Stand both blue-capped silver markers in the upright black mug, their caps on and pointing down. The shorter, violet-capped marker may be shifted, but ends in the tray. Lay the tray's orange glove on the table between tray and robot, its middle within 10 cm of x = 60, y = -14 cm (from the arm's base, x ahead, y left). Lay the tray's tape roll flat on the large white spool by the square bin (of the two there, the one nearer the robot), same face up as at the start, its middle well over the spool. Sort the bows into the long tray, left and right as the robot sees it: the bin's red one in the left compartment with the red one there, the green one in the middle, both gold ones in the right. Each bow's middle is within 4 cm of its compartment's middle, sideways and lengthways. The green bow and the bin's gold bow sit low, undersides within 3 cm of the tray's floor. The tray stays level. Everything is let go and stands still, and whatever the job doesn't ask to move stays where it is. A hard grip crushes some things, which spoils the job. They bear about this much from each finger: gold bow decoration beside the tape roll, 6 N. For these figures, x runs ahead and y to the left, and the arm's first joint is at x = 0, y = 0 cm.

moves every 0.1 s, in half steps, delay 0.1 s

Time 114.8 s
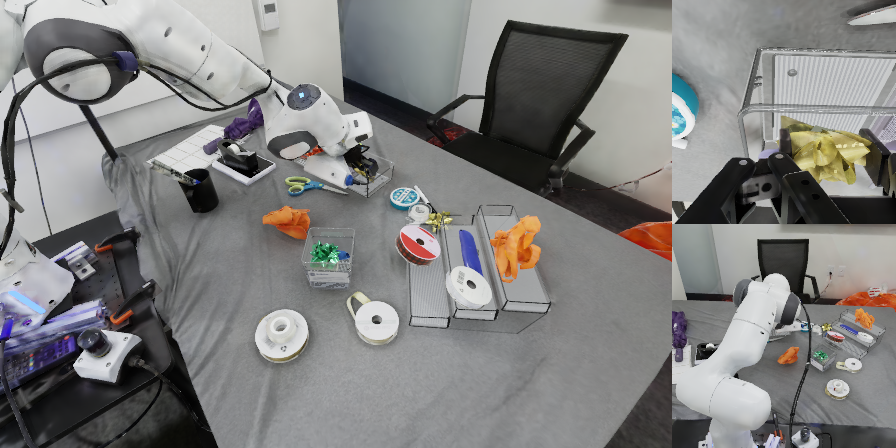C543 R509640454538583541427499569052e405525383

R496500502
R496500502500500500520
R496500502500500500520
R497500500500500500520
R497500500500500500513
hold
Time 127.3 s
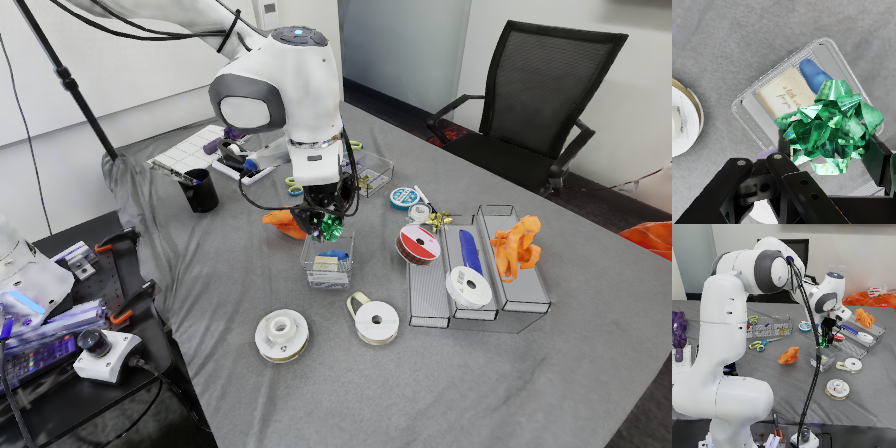C543 R486615370501600502571498570054e383490376

R503504497
R505504497
R505502497
R507500498
R506498499
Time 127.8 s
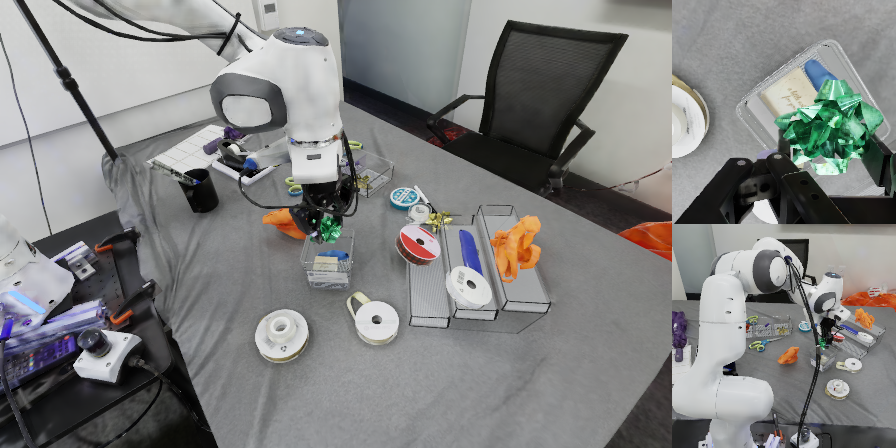C543 R486615370501600499572500570054e383491378

R506498502
R504500501
hold
hold
R499500523502494501490
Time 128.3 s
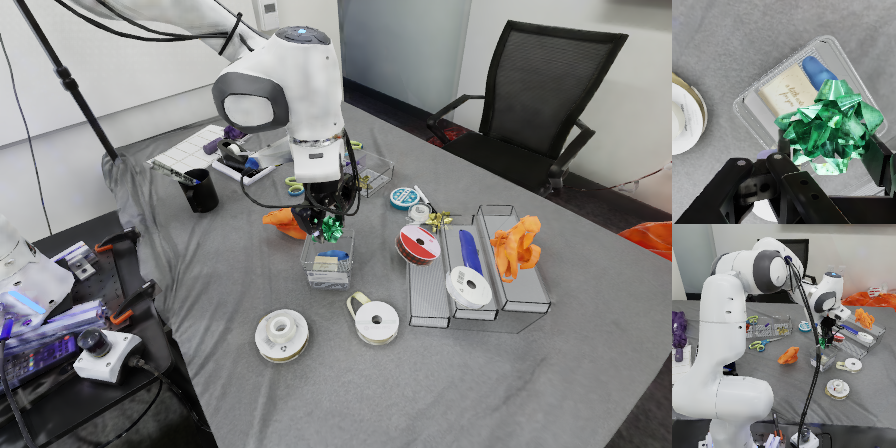C543 R487615370501600499572500570054e383491378

R501500545501488498490
R503500575503480497490
R503502593503476497490
R505502598503474497490
R506504596501474496490
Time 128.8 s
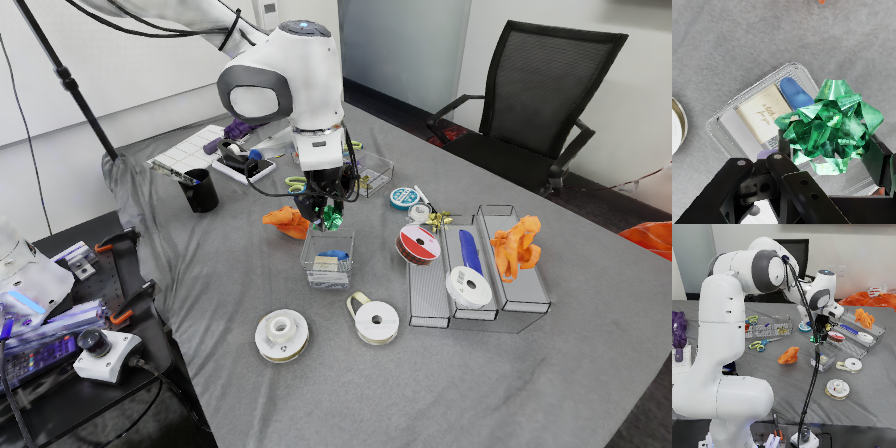C543 R486615380501600500566500575054e383491380

R509504593501476496490
R510506591502476494490
R510506566501482496490
R510508566502474494490
R512510570504466493490
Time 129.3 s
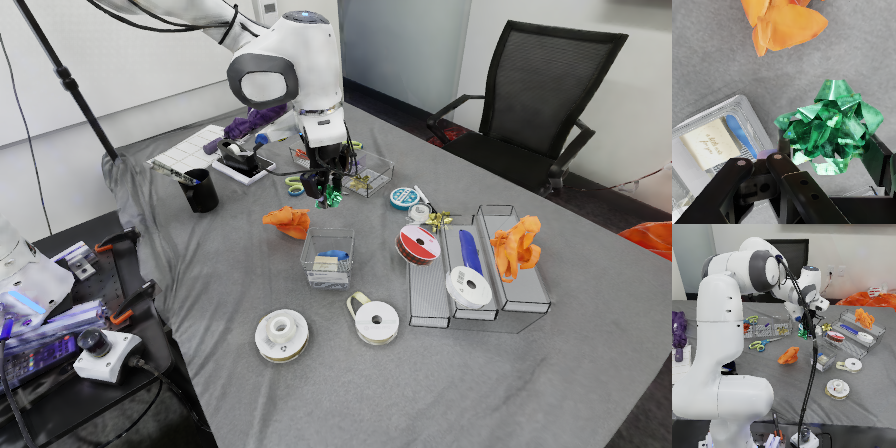C543 R487615397502600500557499582054e382493385

R512508557504470493490
R513510566502472491490
R514510574502472491490
R513512588502468491490
R512510570502476494490
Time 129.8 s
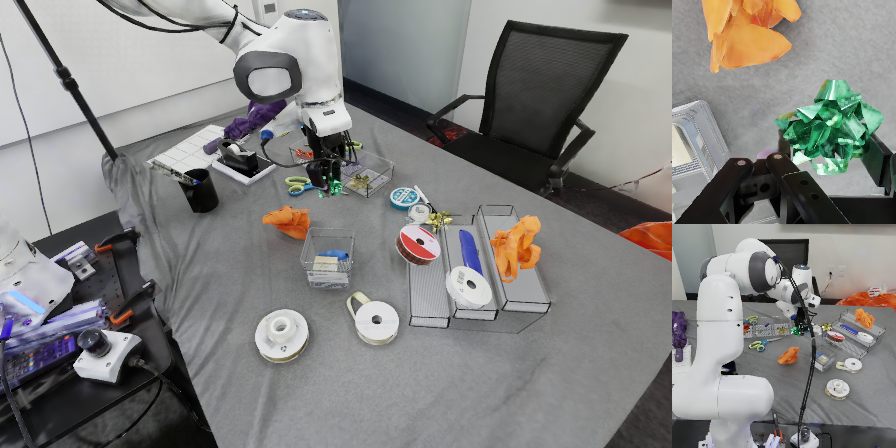C543 R487617410504600502543497590054e383495388

R514512571502476494490
R516512575504474493490
R517512586504470493490
R515510567502476494490
R514510571501476493490
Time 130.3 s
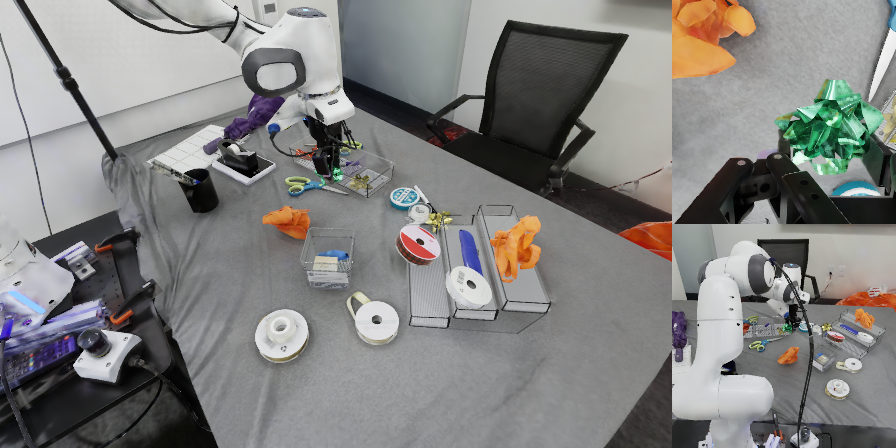C543 R487618424505600503530495595054e384499392

R514512577501474493490
R514512590504470493490
R514510568502476494490
R514512571502476494490
R516512575502474494490
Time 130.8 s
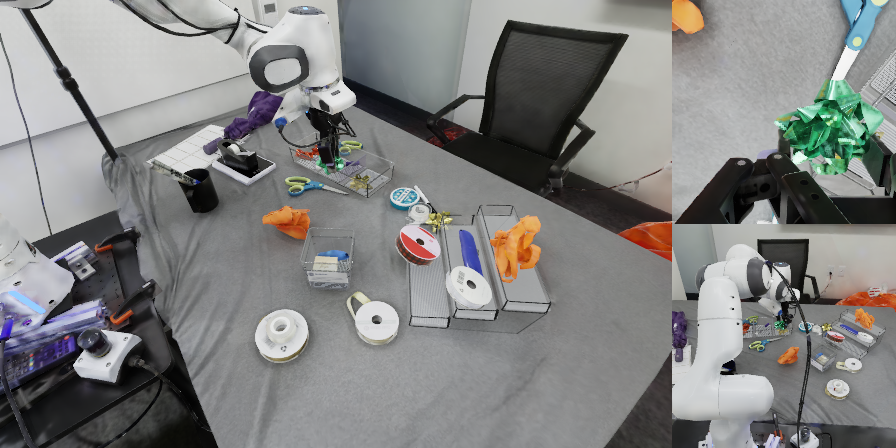C543 R488620438507600504517495598054e385503396

R514512590504470495490
R512510570504476495490
R511510574503476497490
R512510577503472497490
R513510588504470495490
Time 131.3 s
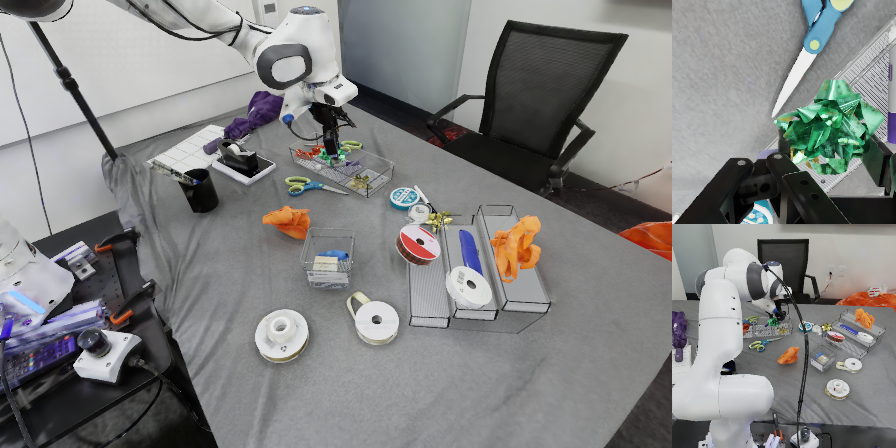C543 R489622452509599506504493600054e387509400

R513512597504464495490
R512516601502460494490
R513534594502466494490
R515548582503476497490
R516548560503484497490
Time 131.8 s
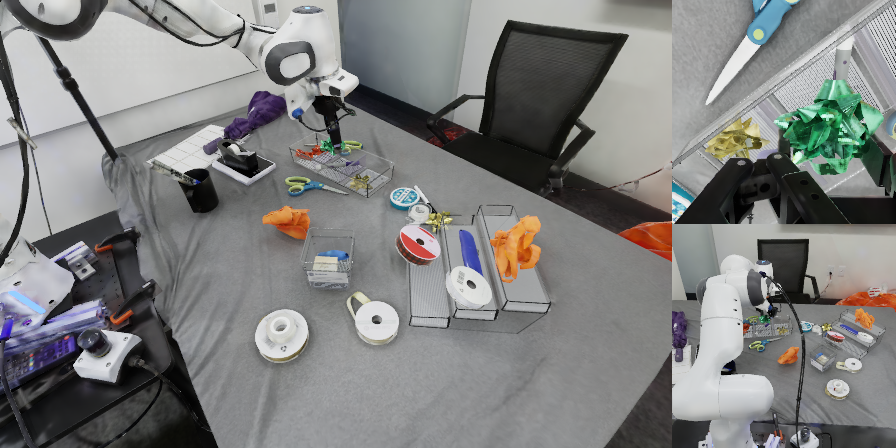C543 R489625468510599509486493599054e389517404

R516552537501488498490
R515548520501490498490
R512542510503492500490
R511534509504494498490
R512524507504494498490
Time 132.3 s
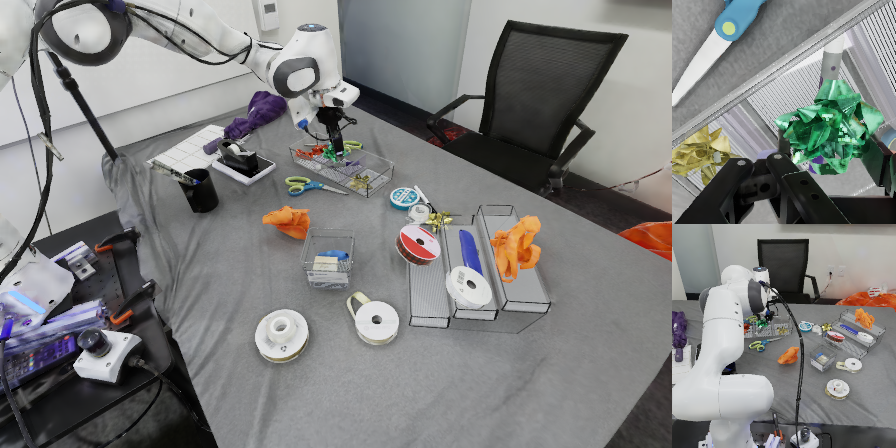C543 R489635473510599508482494598054e391527407

R512518507505496497490
R514516509505496497490
R515516507507496498490
R515518507507496498490
R515520507507496498490
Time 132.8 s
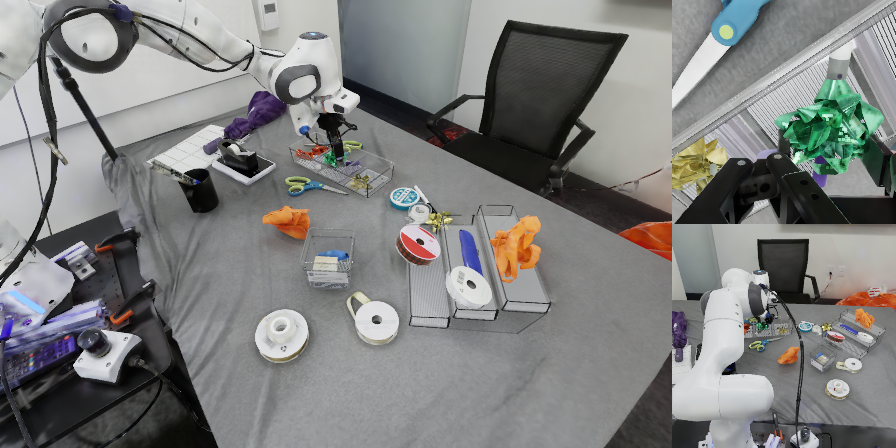C543 R489639473509599507481494598054e392530407

R514516509507496498490
R512510510507496498490
R511504512508496496490
R510500510508496496490
R510500510507496498490
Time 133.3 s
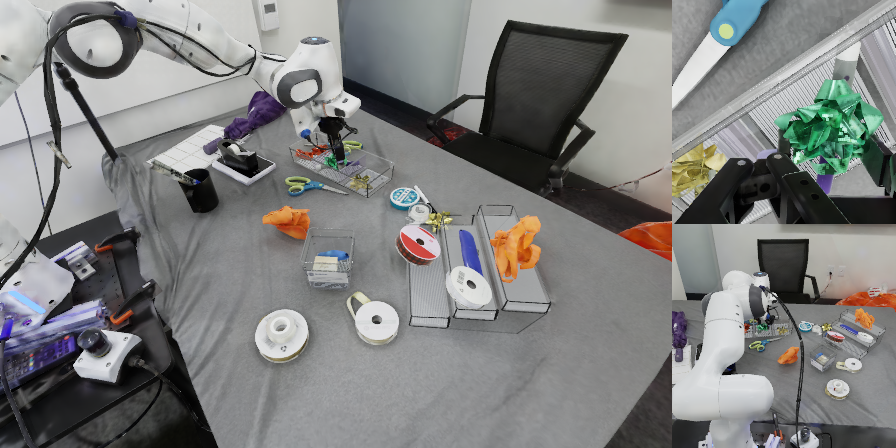C543 R490641473509599507481495598054e392532408

R509500508507496498490
R508500506507496498490
R506500502
R502500501
hold
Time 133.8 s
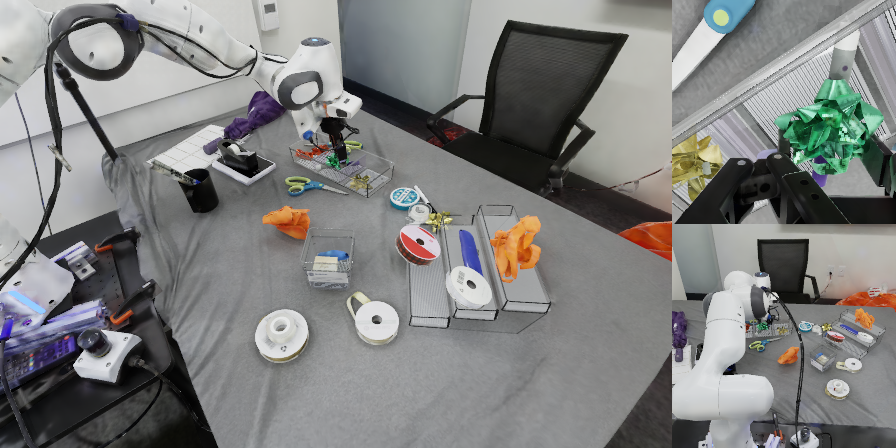C543 R491641474511599510479492598054e393532407

R496500502
R494500501
R494500501
R496500499
R496500499
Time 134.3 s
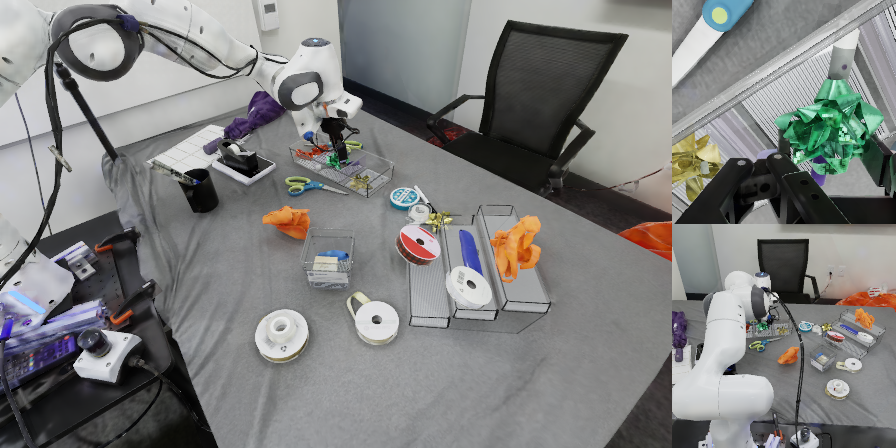C543 R491641474510599511479491597054e393532407

hold
hold
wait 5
R497500497499500502515
R497498497499500502515
R498498499499500502514
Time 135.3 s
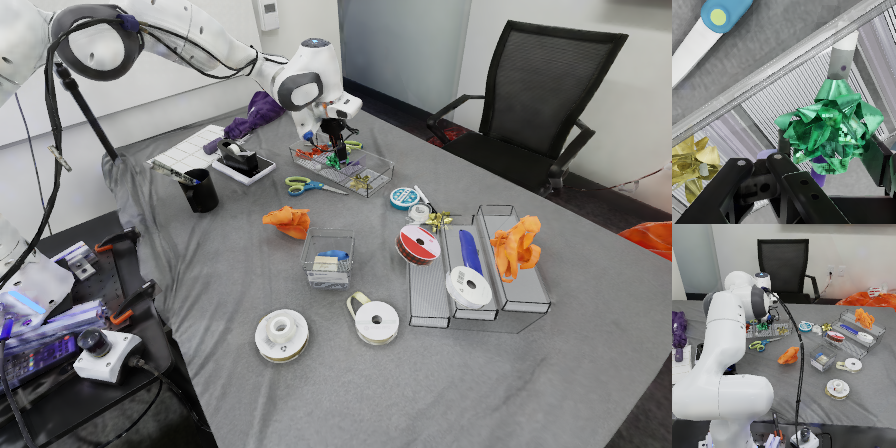C543 R491641474510599511479491597057e393532407

R498498499499500502508
R501494498
R504494498
R503494497
R503496497
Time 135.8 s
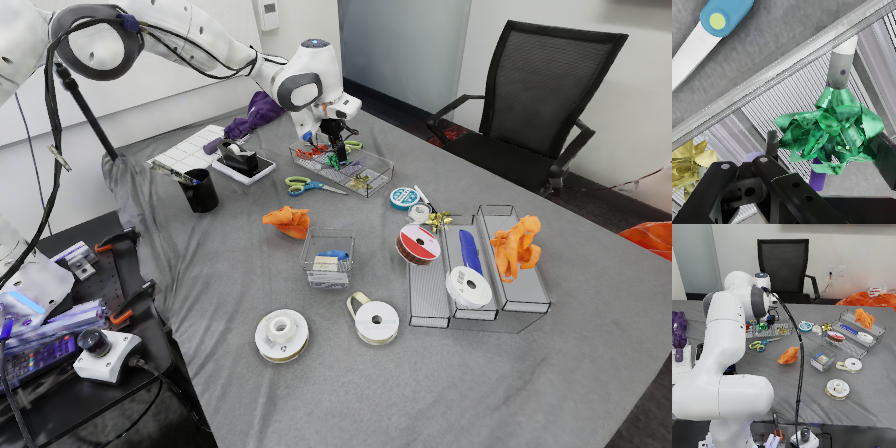C543 R491641474510599511479491597069e393532407

hold
hold
hold
R502480501
R500458500
R500434497501500498493
